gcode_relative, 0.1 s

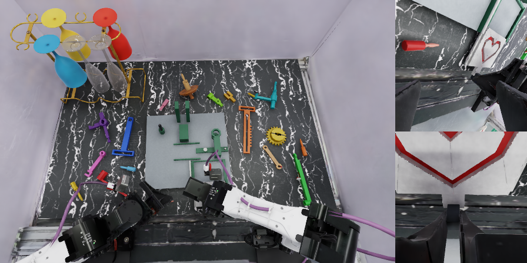R 80 -65 34, 0 1 -100, 2 -100 -1, 14. L 109 107 94, 49 -46 -74, 44 -60 66, 91. Camera 73 -3 839, 37 -2 -93, -2 -100 1

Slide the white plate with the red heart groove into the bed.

T1 G91 G1 X3.4 Y0.1 Z0.2 A0.0 B0.0 C0.0 S0.0
